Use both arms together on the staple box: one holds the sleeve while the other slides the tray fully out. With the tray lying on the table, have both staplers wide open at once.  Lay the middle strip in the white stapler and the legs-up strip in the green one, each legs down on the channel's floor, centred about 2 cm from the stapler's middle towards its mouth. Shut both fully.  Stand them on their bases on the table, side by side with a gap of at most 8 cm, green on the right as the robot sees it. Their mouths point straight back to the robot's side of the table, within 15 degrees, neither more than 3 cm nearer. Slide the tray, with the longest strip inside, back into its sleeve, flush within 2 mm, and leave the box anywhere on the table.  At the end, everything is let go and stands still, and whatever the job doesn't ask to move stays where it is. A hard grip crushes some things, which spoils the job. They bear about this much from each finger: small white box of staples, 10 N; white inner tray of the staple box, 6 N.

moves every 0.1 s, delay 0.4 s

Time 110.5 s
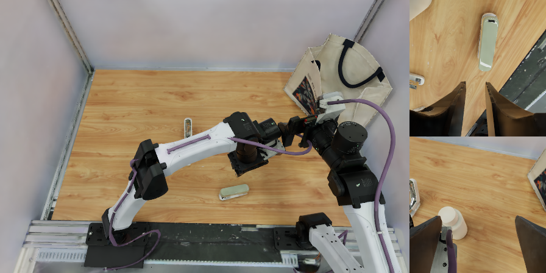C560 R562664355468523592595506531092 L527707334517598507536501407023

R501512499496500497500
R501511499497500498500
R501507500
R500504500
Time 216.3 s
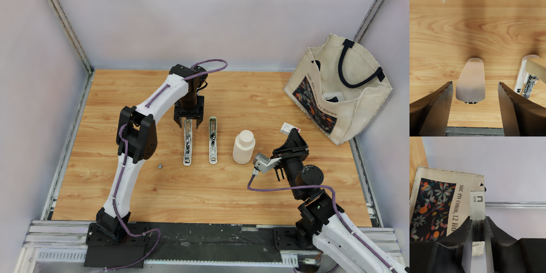C560 R564684358480501598500400501015 L483725390496600508600505498054

L500502498496501498500
L501502500497501498500
L501503500497501498500
L501503501498501498500
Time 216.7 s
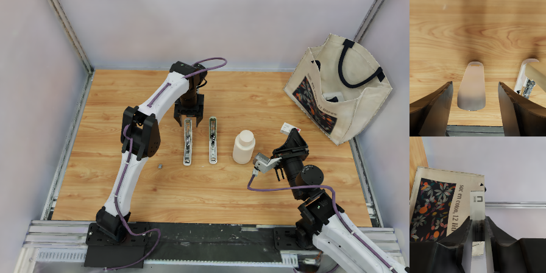C560 R564684358480501598500400501015 L483726391495600505600505498054

L500503500
hold
hold
L501500499500500500466
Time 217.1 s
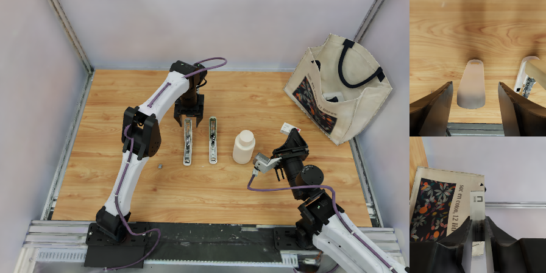C560 R564684358480501598500400501015 L483726391496600503600504497054

L500500500500500500466
L500500500500500500476
L500500500500500500492
L500500500500500500492
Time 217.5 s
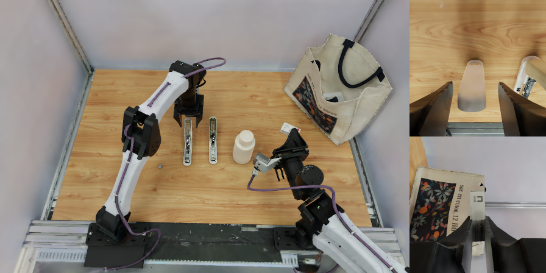C560 R564684358480501598500400501015 L483726391497600502600503497045

L500500500500500500492
L500499499502500500490
L500499498504500500490
L500497495508500500490
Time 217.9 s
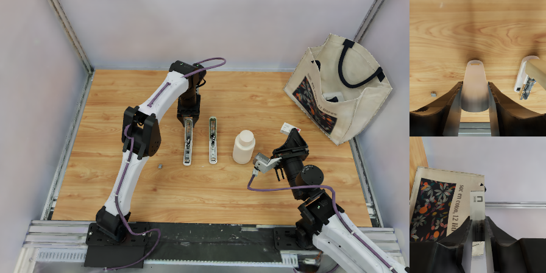C560 R564684358480501598500400501015 L483726391497600502600503497029

L500495494511500500490
L501493494516499500490
L502492496521499500490
L504491496524499500490
L505491498526499500490
